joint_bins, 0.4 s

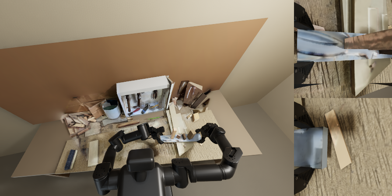R joints -41 -99 63 -85 163 13 -66, 314 -565 74, 1 25 -97, -100 5 0, 79. L joints -61 5 -69 -103 28 81 -35, 332 -209 81, -3 -50 -86, -100 5 0, 67. Camera -57 -53 1244, 63 -3 -77, -8 -100 -3

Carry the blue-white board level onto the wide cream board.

128 135 127 139 132 135 126 89 132 126 127 131 137 126 142 63
